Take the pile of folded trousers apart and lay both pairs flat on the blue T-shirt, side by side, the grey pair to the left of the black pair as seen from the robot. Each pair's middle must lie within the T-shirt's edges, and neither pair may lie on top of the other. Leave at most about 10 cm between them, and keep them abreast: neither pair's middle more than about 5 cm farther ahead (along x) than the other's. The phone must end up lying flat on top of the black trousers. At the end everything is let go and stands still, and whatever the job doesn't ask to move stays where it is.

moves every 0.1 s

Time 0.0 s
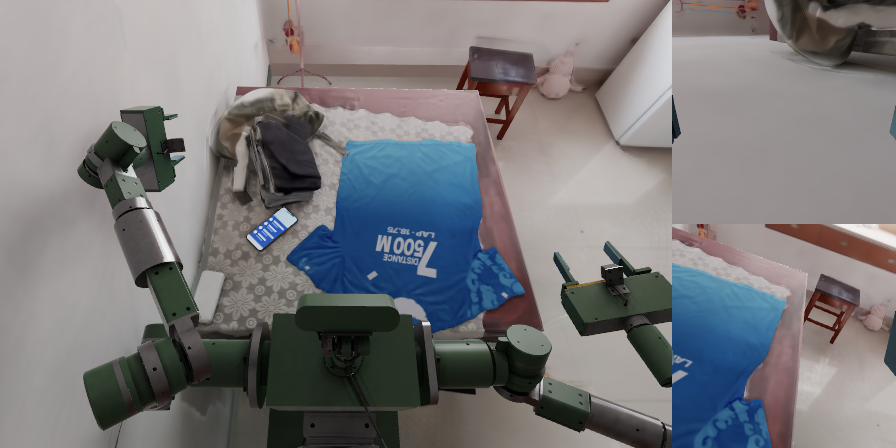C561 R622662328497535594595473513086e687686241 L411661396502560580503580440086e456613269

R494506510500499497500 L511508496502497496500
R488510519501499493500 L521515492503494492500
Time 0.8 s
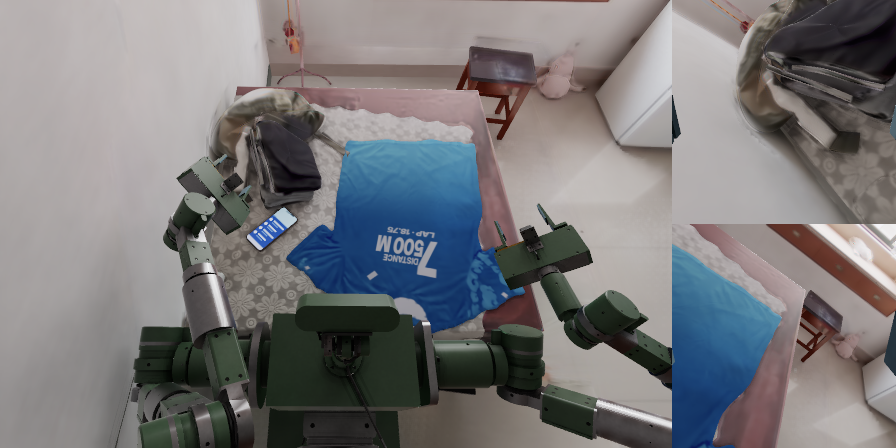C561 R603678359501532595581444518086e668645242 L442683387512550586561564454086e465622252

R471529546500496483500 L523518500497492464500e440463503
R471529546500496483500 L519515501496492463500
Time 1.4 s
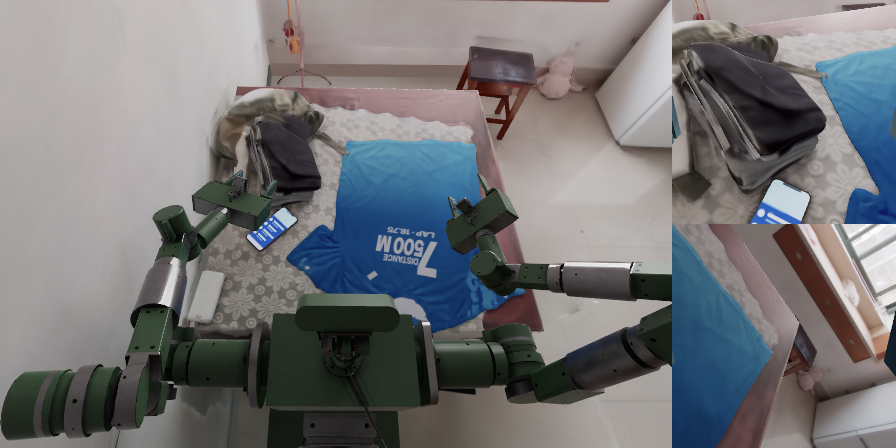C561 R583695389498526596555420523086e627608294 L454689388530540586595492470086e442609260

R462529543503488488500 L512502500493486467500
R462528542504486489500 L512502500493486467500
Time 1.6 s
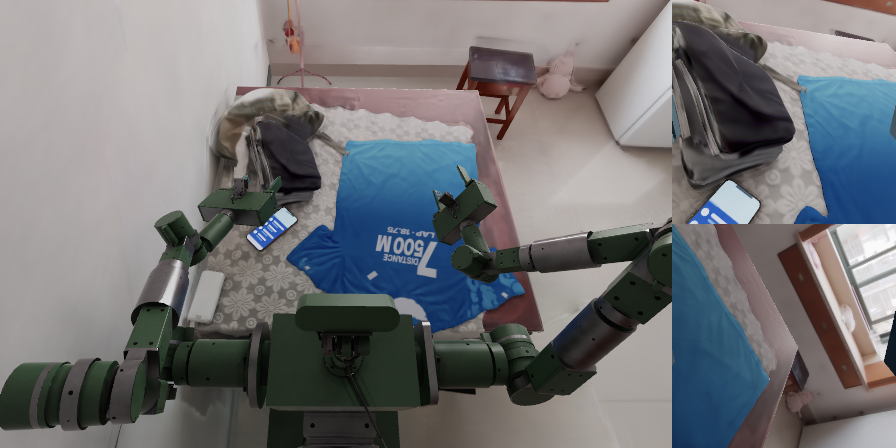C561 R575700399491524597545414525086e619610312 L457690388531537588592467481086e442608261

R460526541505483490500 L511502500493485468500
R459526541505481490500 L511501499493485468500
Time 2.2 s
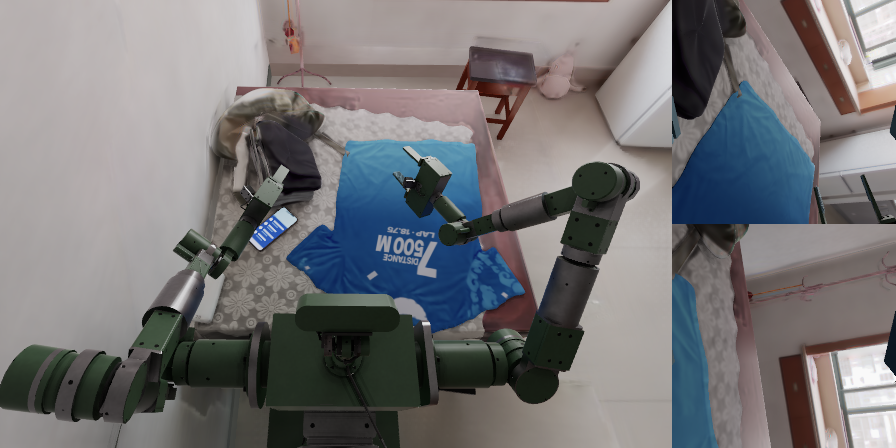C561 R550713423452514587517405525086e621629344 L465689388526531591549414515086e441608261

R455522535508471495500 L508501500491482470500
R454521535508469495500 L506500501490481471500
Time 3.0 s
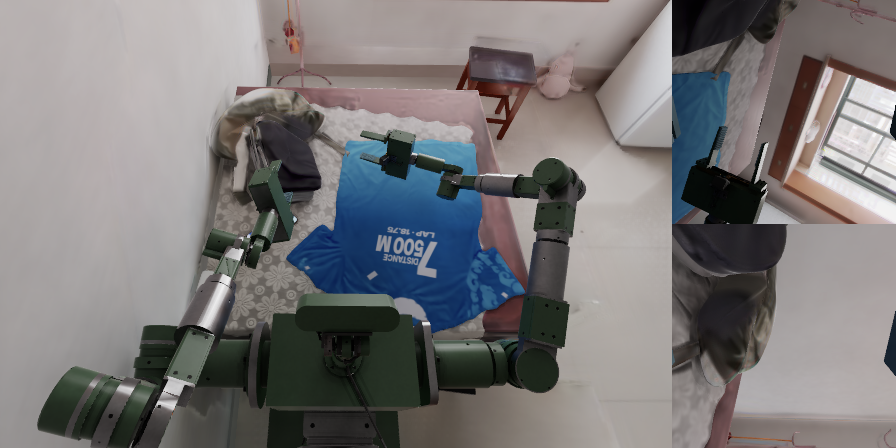C561 R521726450407510535493401509086e625666369 L469689389504544589469416543086e451613254

R466516519506478496500 L498501503486476477500
R475513511505485497500 L497501503484476478500
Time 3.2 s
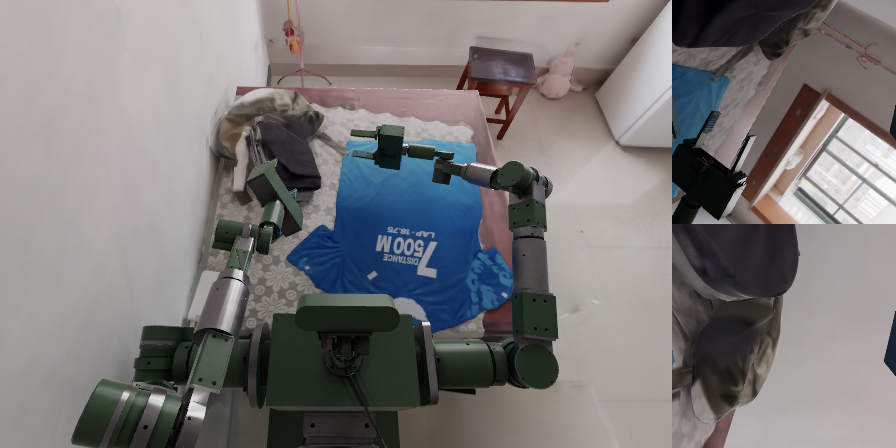C561 R515729454403511522489401504086e614674375 L469689390497554584446428544086e458617253

R485507504502492499500 L496501504482475480500
R494503499 L494501505481475482500
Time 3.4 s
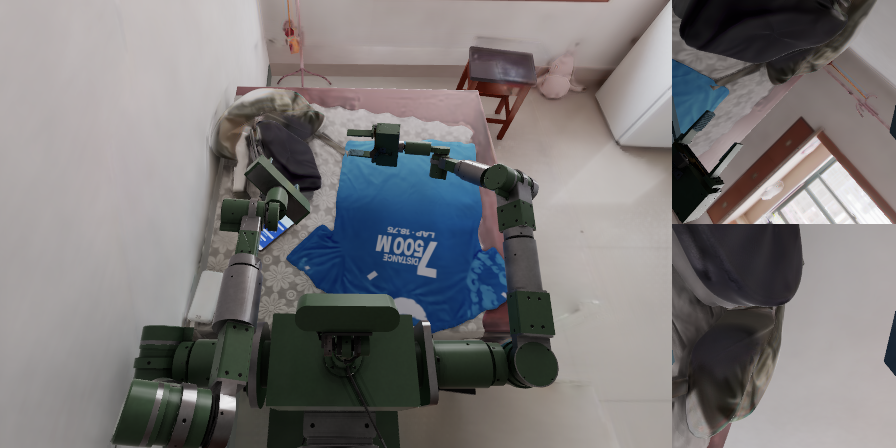C561 R513730454402512518488401502086e611677376 L467688391491566575428444541086e464620256

R497501498 L492502505480475483500e507494540
R497500498 L491502505479475483500e491484551
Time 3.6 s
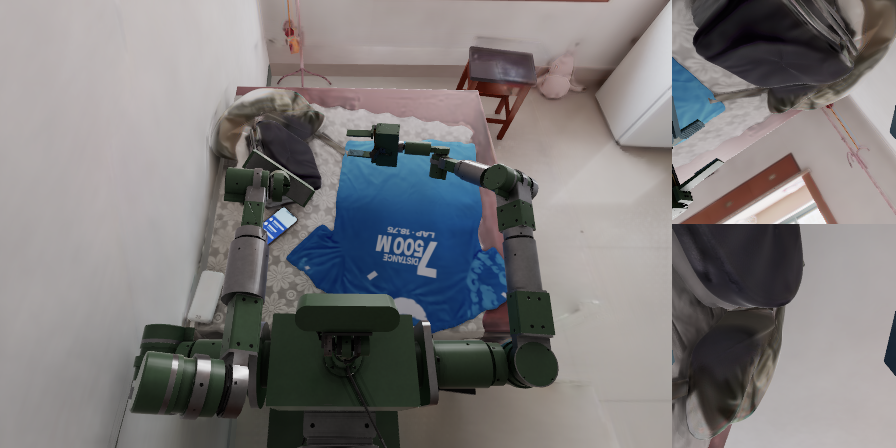C561 R513730454402512518488401502086e610677376 L466688393488578562414460533086e466619266

R497500498 L491503505479476484500
R498500499 L492503505478475483500
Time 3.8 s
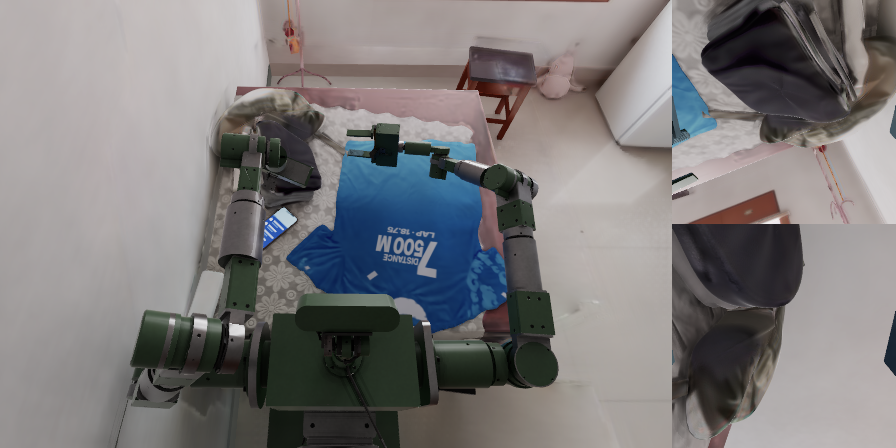C561 R513730454402512518488401502086e610677376 L464688394488588546405476521086e463616278

L492502505479476484500e470484561
L492503504480478485500e461484559
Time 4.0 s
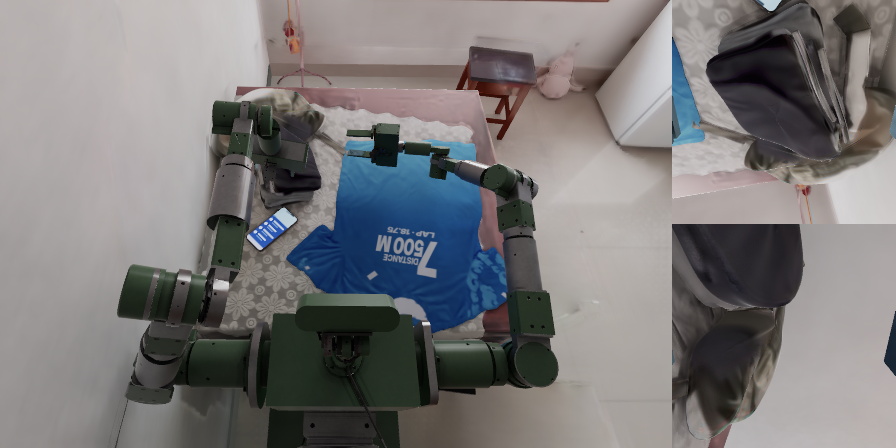C561 R513730454402512518488401502086e610677376 L463688395492595531401490505086e457613290

L494503502485484488500
L496502502489489492500
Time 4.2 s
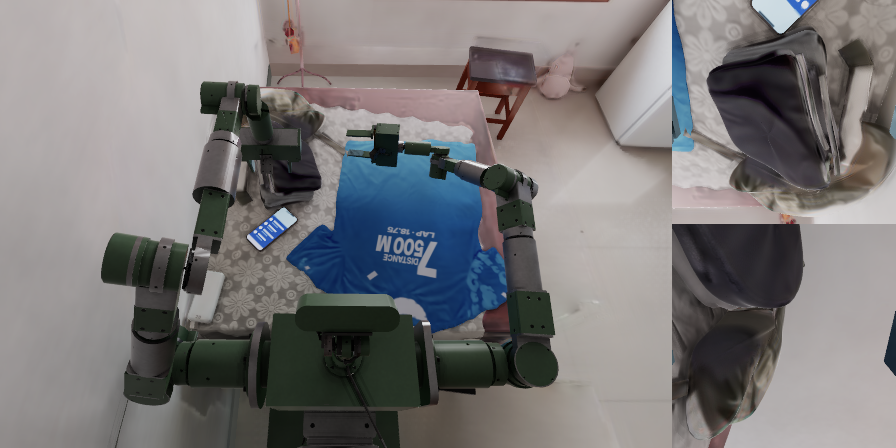C561 R513730454402512518488401502086e610677376 L461688396497598521400498495086e452612298

L499501500494494496500
Le491497504
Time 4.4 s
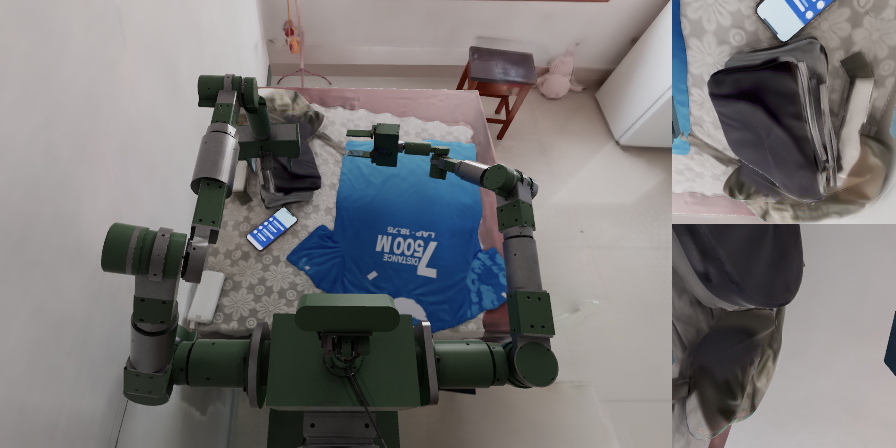C561 R513730454402512518488401502086e610677376 L461689396498598518400500492086e451612301

L499500498e493497500
L500500498
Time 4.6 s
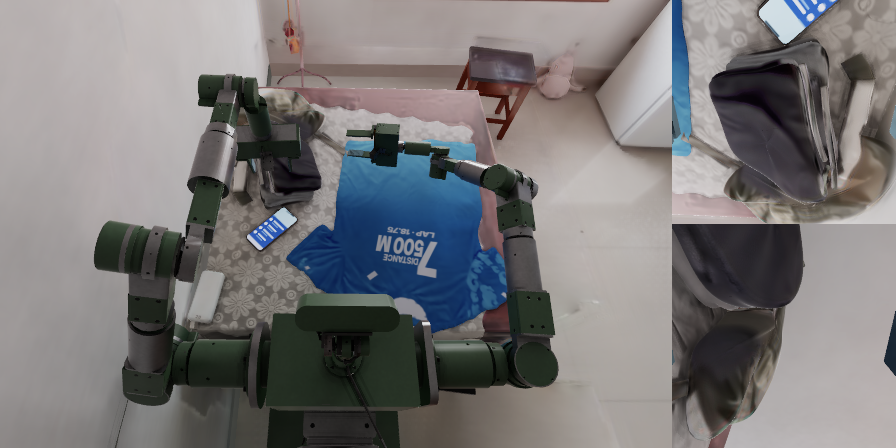C561 R513730454402512518488401502086e610677376 L461689396499598518400500492086e449611301

L500500498
hold
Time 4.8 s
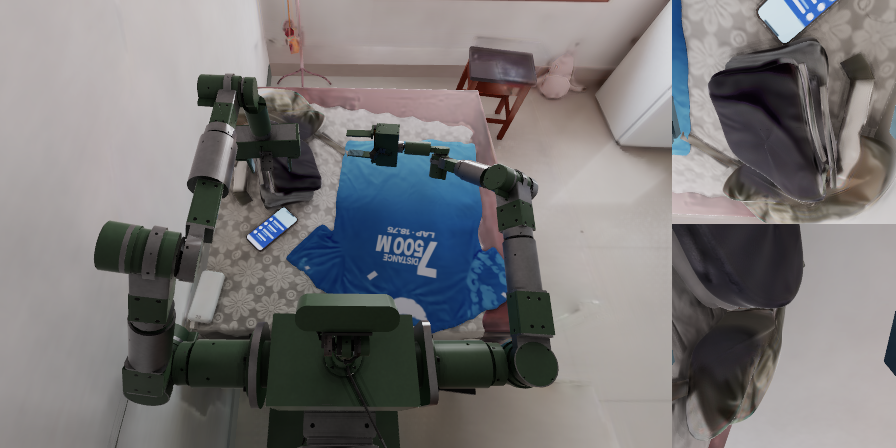C561 R513730454402512518488401502086e610678376 L461689396499598518400500492086e449611301

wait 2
R489506500500499500500
R478512500500498500500
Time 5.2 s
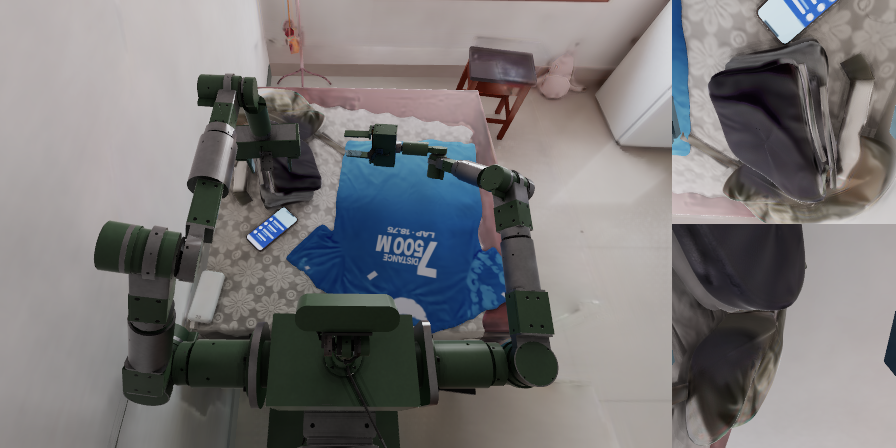C561 R510732454402512517488401502086e608680377 L461689396499598518400500492086e449611301

R468518498500496500500
R462522499500496500500
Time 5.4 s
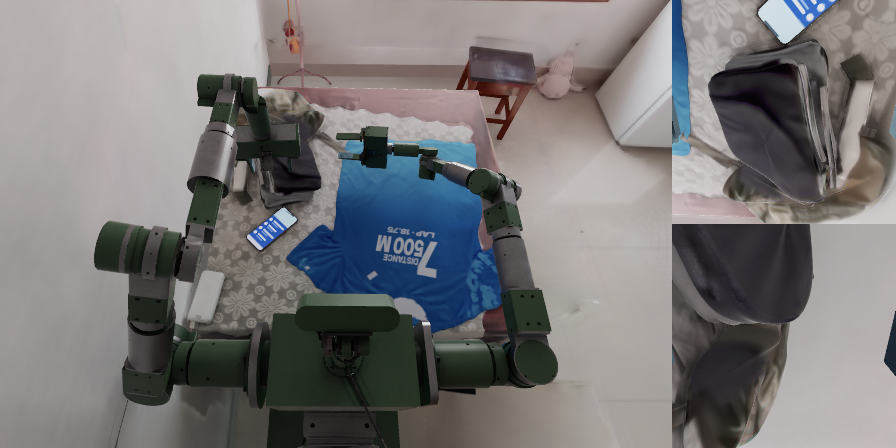C561 R503736454402512514488401502086e602685378 L461689396499598518400500492086e449611301

R461522499500496500500
R463519498500496500500
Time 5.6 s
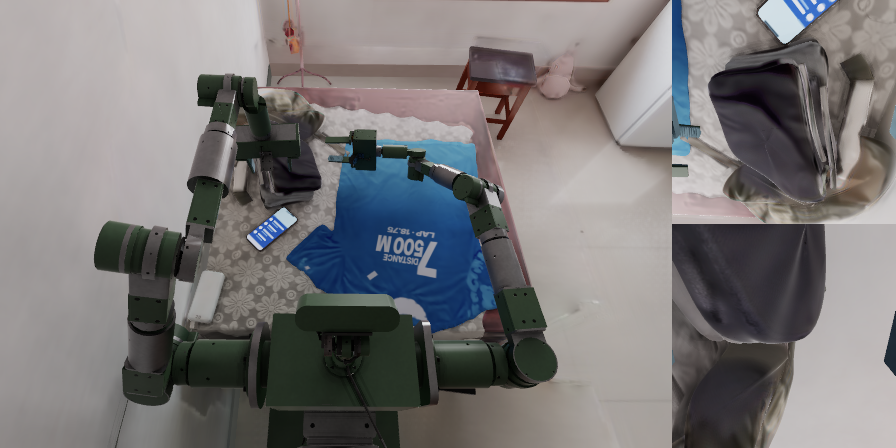C561 R494740454401512511488401501086e595691379 L461689396499598518400500492086e449611301

R467516499e467522500
R471512500e469519498
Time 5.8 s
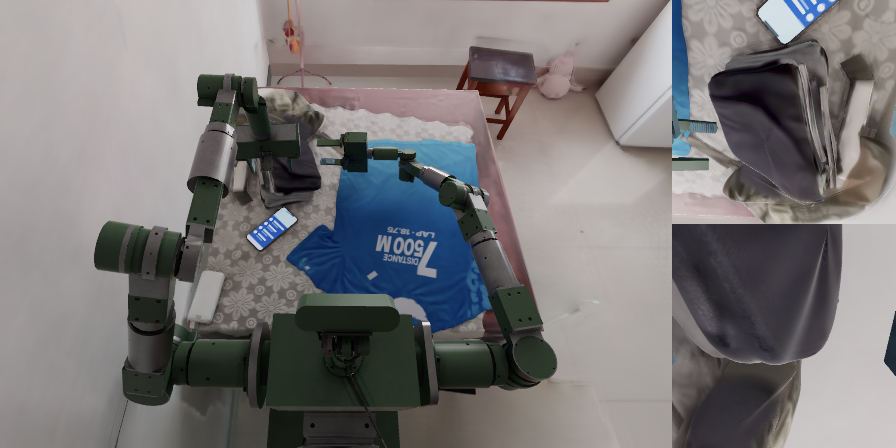C561 R488743454401512510488401501086e588696379 L461689396499598518400500492086e449611301

R473508500
R475506500500499500500
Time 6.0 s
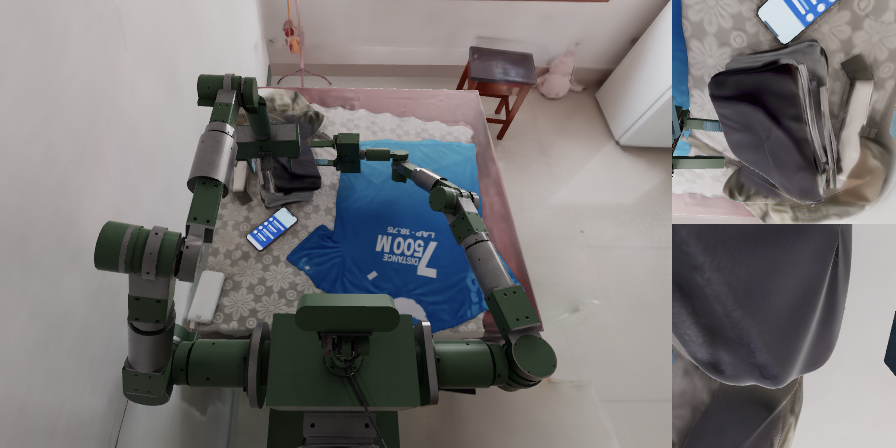C561 R482744454401512509488401501086e583700379 L461689396499598518400500492086e449611301

R479504500
R481504501
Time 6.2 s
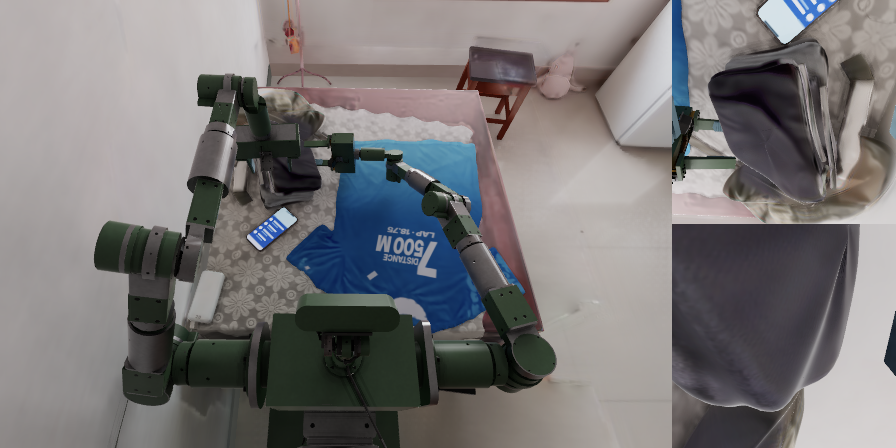C561 R478745455401512509488401501086e580703378 L461689396499598518400500492086e449611301

R489503500500500500460
R497502499500500500460
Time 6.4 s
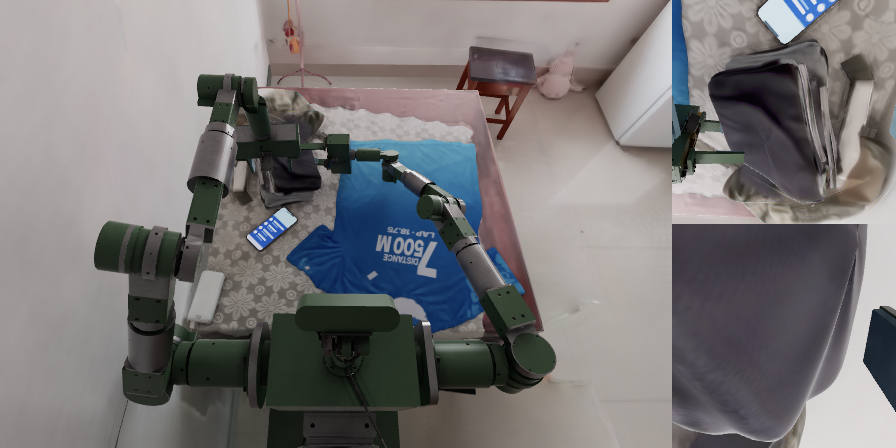C561 R476745454401511509489401501064e578705377 L461689396499598518400500492086e449611301

R500500500500500500460
R500500500500500499460
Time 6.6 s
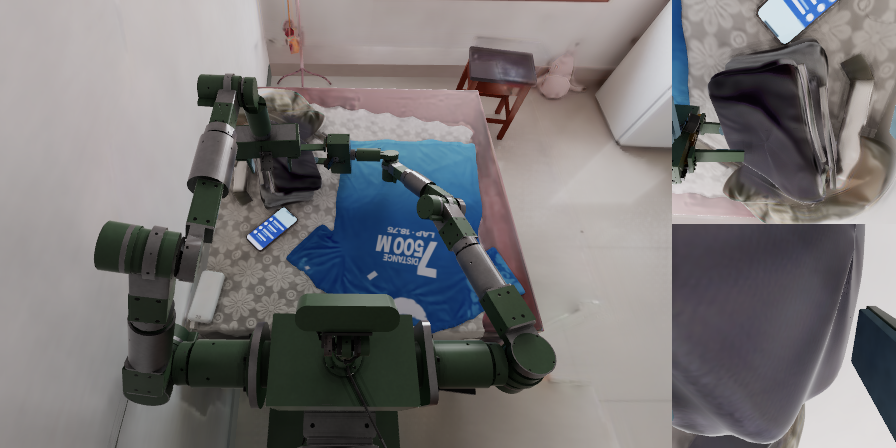C561 R476745454401511508489401502059e578705377 L461689396499598518400500492086e449611301

R500500501500500499460
R500500501500500500460
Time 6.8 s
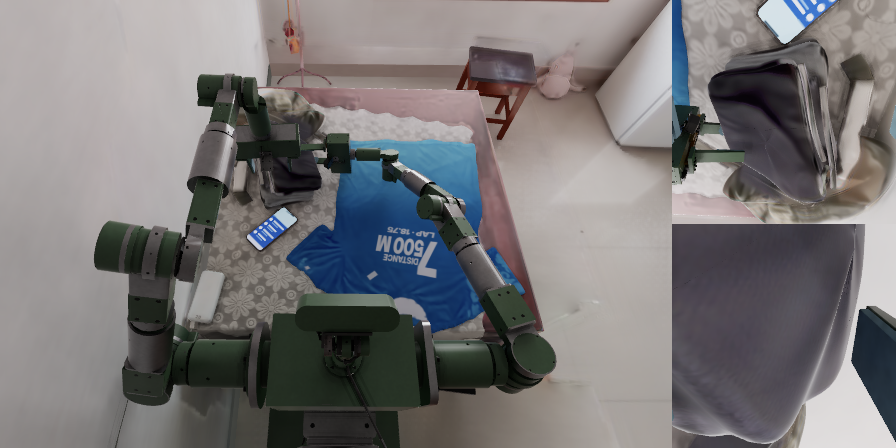C561 R475745454401512508488401502059e577705377 L461689396499598518400500492086e449611301

hold
hold
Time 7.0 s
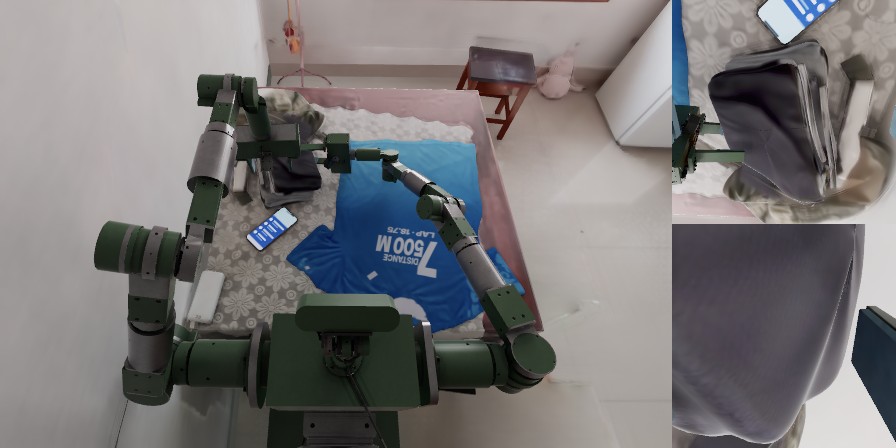C561 R475745454401512508488401502059e577705377 L461689396499598518400500492086e449611301

hold
hold
R502487500
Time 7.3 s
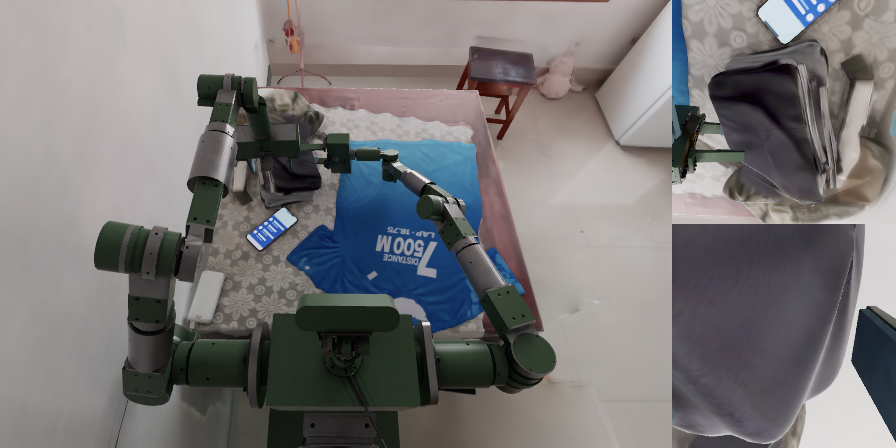C561 R476745454401512508488401502059e578704378 L461689396499598518400500492086e449611301

R503473499
R505460500
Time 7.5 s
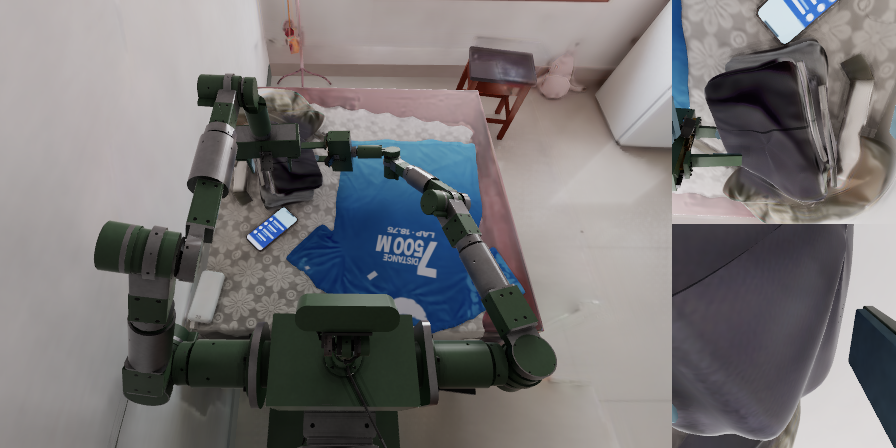C561 R476740454401514508487401502056e579697378 L461689396499598518400500492086e449611301

R506453501501500500460
R512453495501500501460
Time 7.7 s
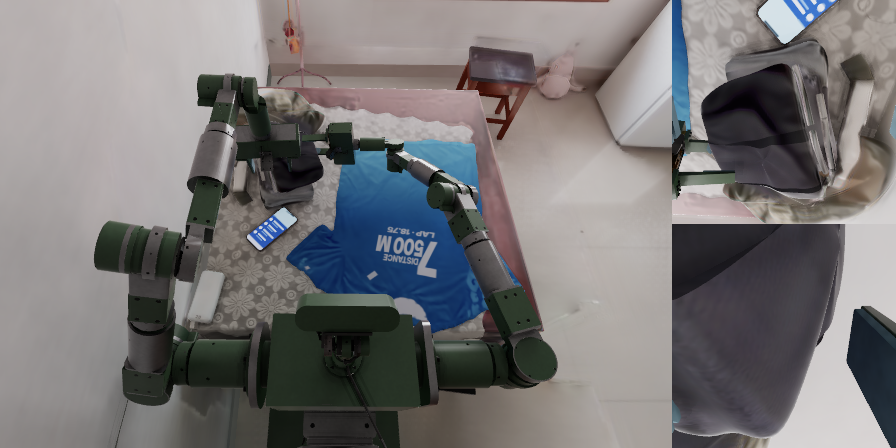C561 R478731453401514508486401501055e582688377 L461689396499598518400500492086e449611301

R517453489500500501460
R528464477499500500460e522439488
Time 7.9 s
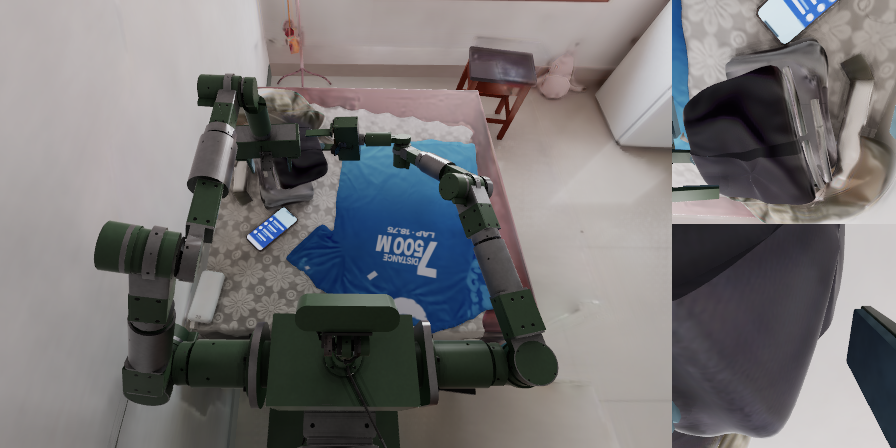C561 R483722449401514508486401501055e587676376 L461689396499598518400500492086e449611301

R538475466e528438484
R543487461
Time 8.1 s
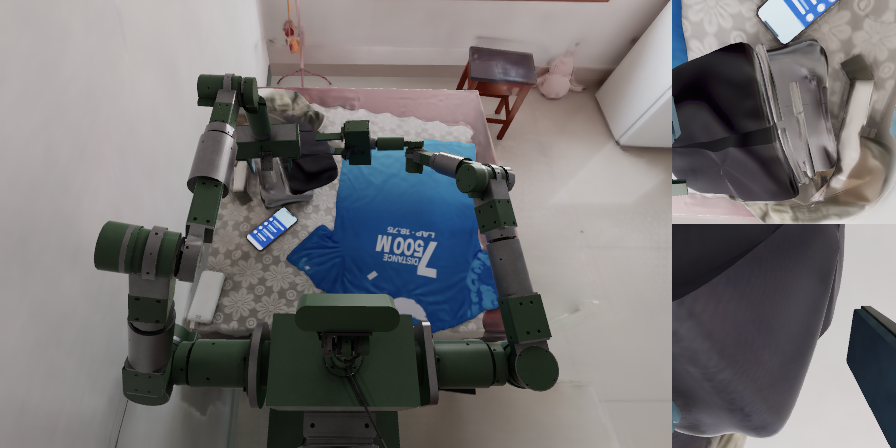C561 R491719441401514508486401501055e593664372 L461689396499598518400500492086e449611301

R544492459
R545496457
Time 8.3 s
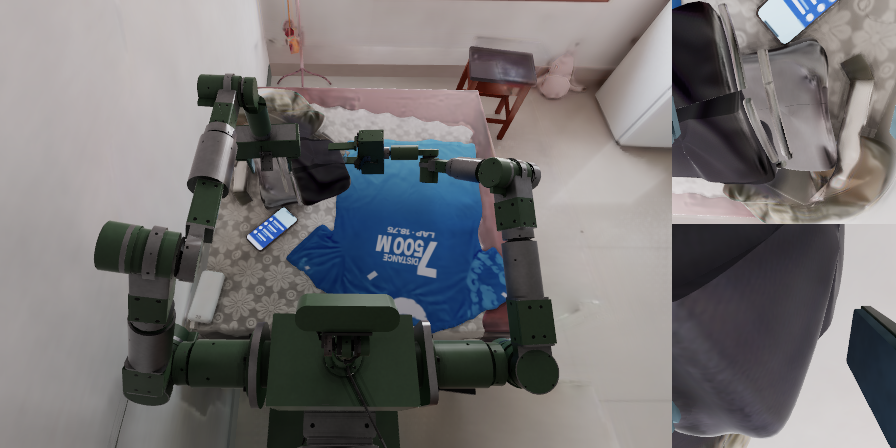C561 R501719432401514508486401501055e602656369 L461689396499598518400500492086e449611301

R545496457
R545497457500501501490e529471479
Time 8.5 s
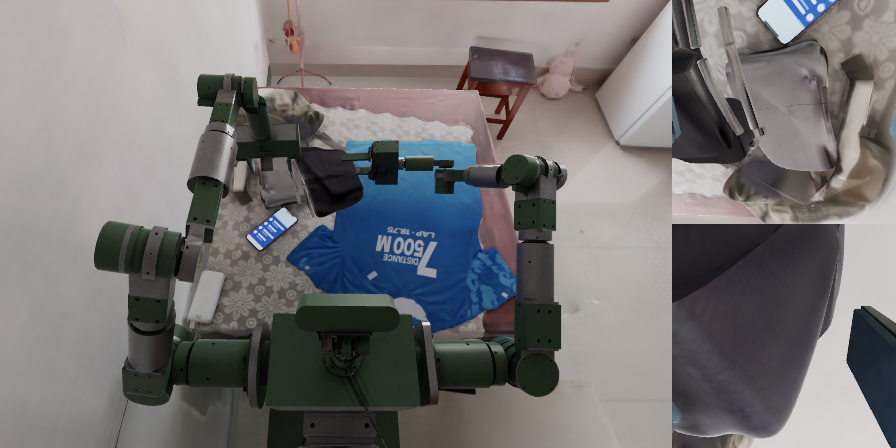C561 R511719422401514508486401501055e610650365 L461689396499598518400500492086e449611301

R544497458501501501490e525473478
R543498457502502501490
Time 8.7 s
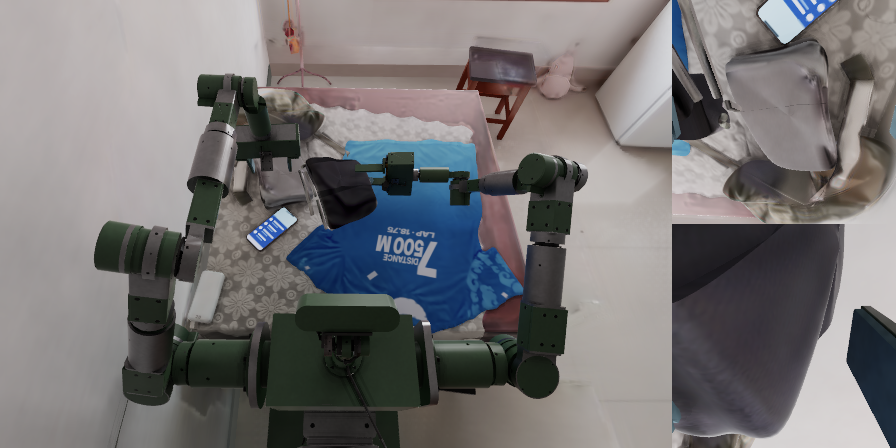C561 R521720412401514509486401499055e616644360 L461689396499598518400500492086e449611301

R544500457503503501490
R545501457504505501490
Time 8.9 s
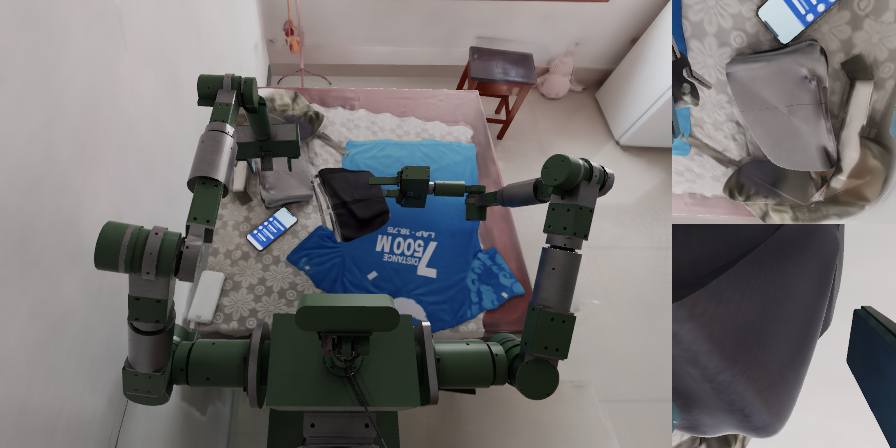C561 R530720403402514512486401496055e625641355 L461689396499598518400500492086e449611301

R545502458505506501490
R544503458506506501490e532490476
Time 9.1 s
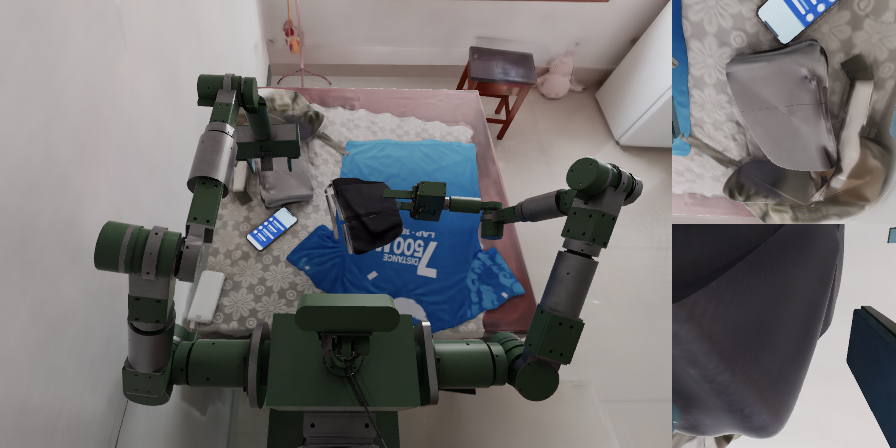C561 R540722393402513517485401492055e633638349 L461689396499598518400500492086e449611301

R544504458507507501490e531494477
R544505458508509501490
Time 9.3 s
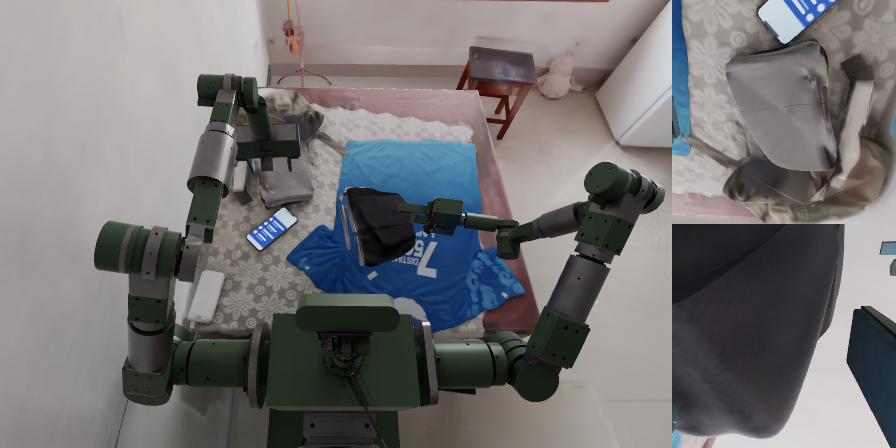C561 R550723384404512523484402486055e641638344 L461689396499598518400500492086e449611301

R544506459510510502490
R544506459510510502490
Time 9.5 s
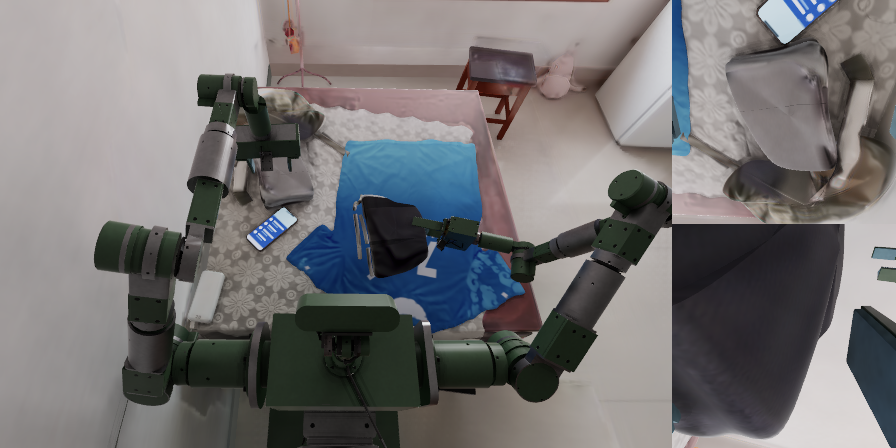C561 R559725374405509531483404479055e651640338 L461689396499598518400500492086e449611301

R544507459510510501490
R538511464509508501490e541523479
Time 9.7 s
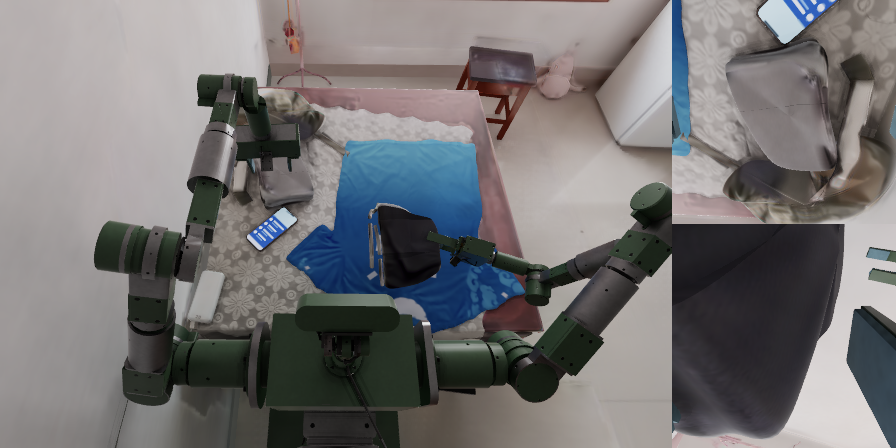C561 R568727366408507538482406472055e661644333 L461689396499598518400500492086e449611301

R534516471507508502490e537529485
R520523489503505501490
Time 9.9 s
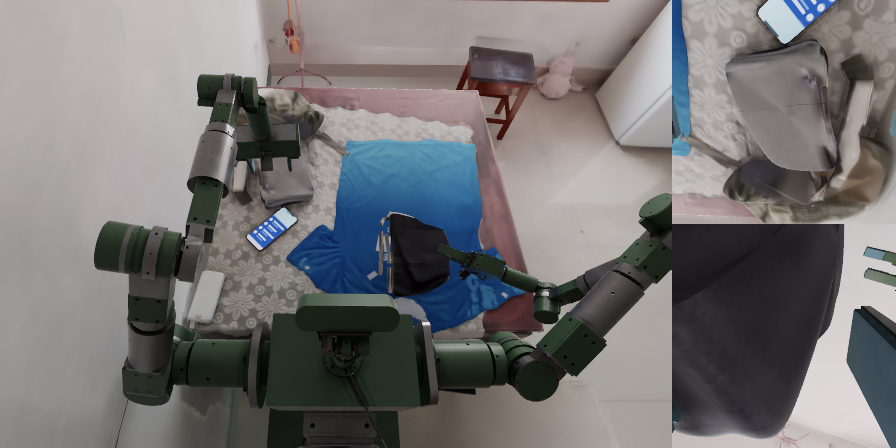C561 R575732361410504543481407469055e668650331 L461689396499598518400500492086e449611301

R507527506
R503522517500500498490
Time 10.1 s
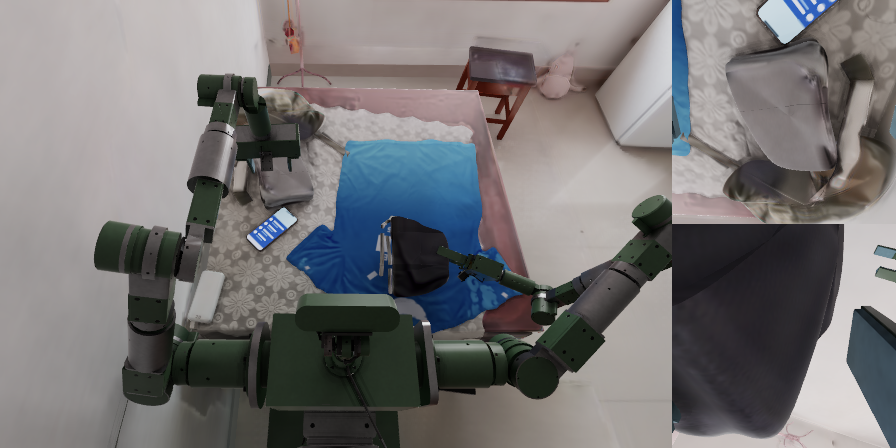C561 R576738363410505543480407469055e669655334 L461689396499598518400500492086e449611301

R503516523500500497490
R502514524499500497490
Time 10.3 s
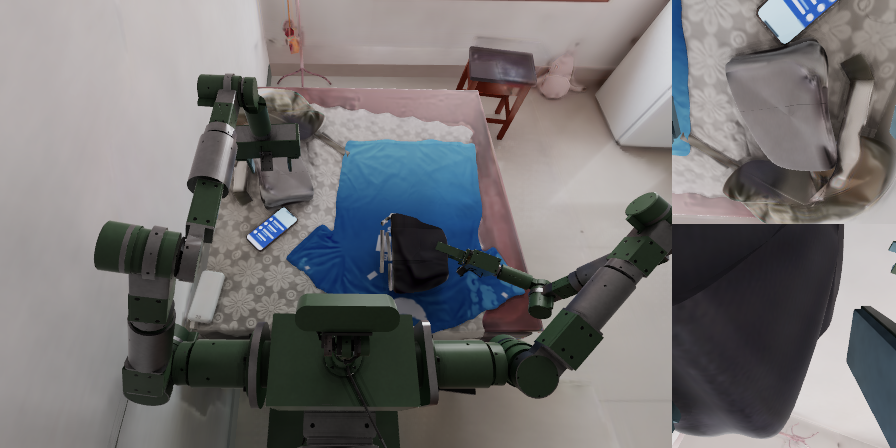C561 R576741368410507543478407470055e668656337 L461689396499598518400500492086e449611301

R502516523498501496490
R501516510493502496490
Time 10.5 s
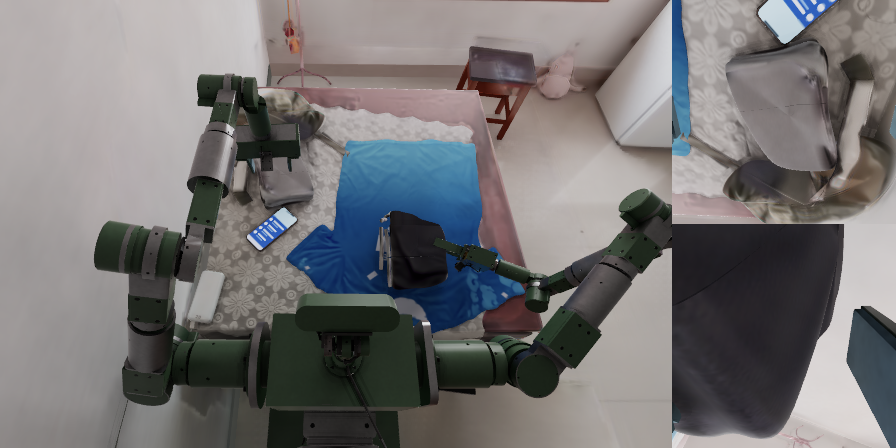C561 R576743372410510544476407471055e666656339 L461689396499598518400500492086e449611301

R500518497488503497490
R500516493487503498490
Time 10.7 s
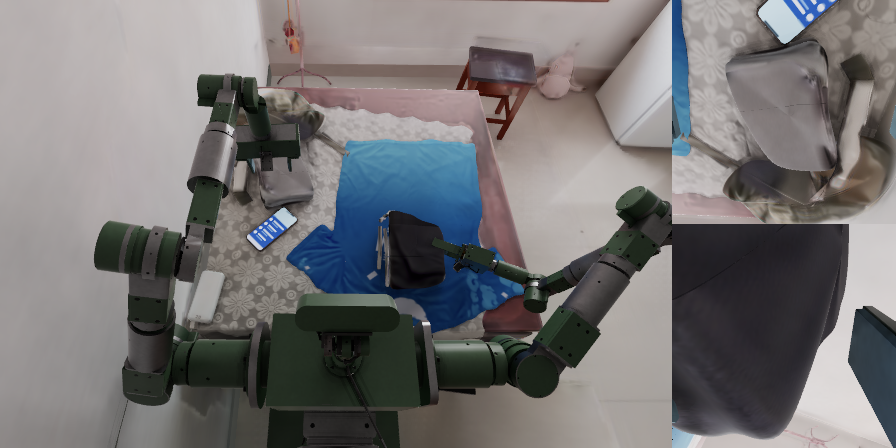C561 R576746370412515544474405480057e664656340 L461689396499598518400500492086e449611301

R501515493486503499460
R500509494488504500460
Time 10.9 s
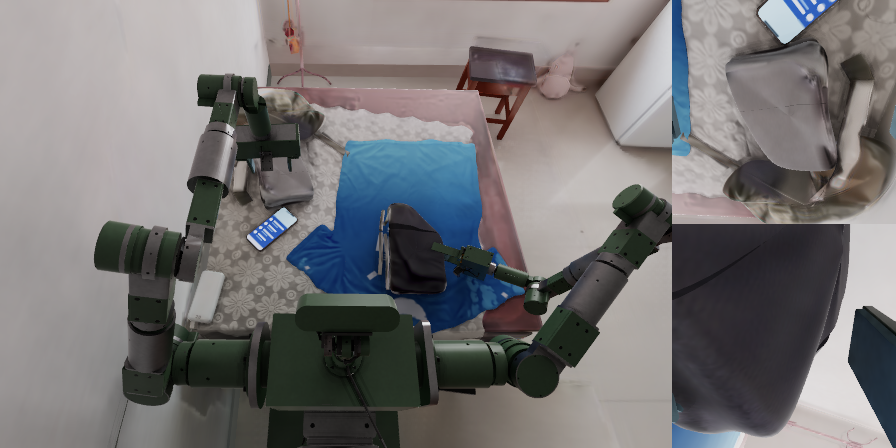C561 R577750370413521545472405490056e663655341 L461689396499598518400500492086e449611301

R499505494489504501460
R499504494490503501490
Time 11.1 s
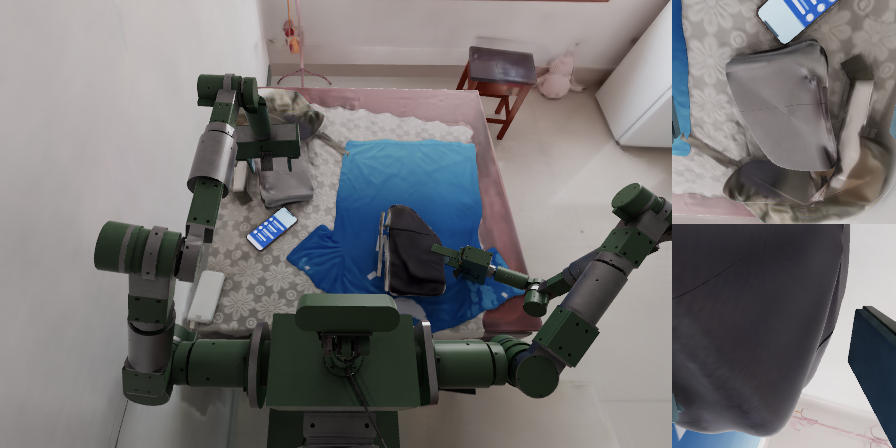C561 R577752368415525546473404501056e662654341 L461689396499598518400500492086e449611301

R499504495491502501490
R500502497495501501490
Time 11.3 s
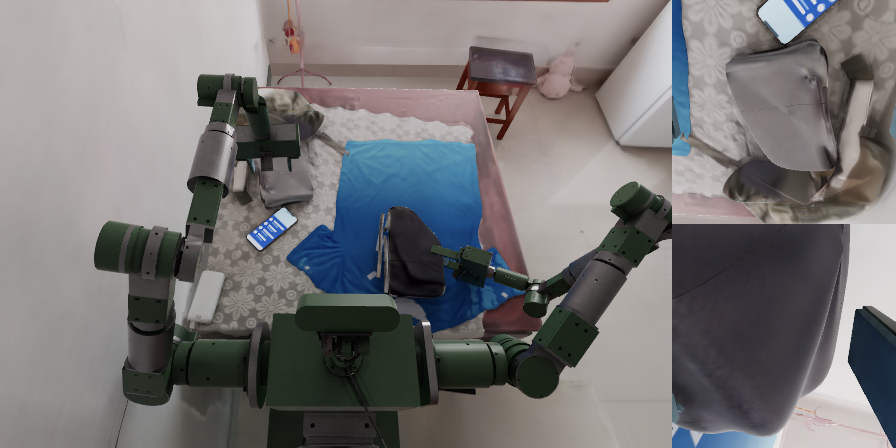C561 R576752367415527545474404507056e661653341 L461689396499598518400500492086e449611301

hold
hold
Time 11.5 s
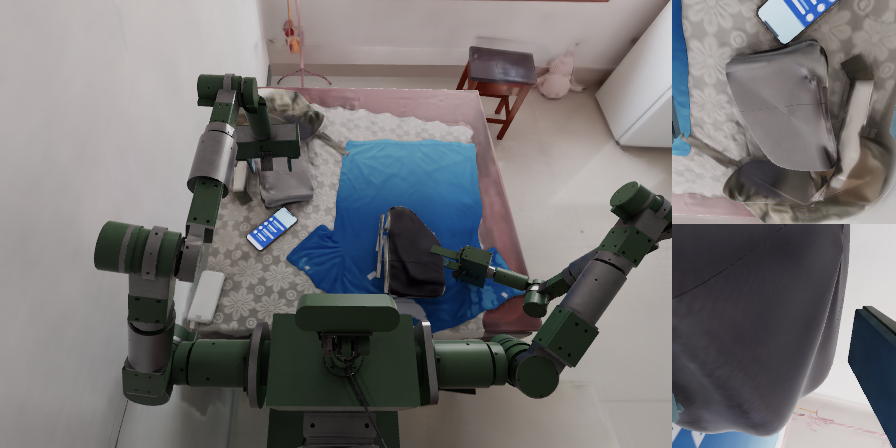C561 R576752367415527545474404507056e661653342 L461689396499598518400500492086e449611301

hold
hold
R500500501500500500520 L502509509500498500500
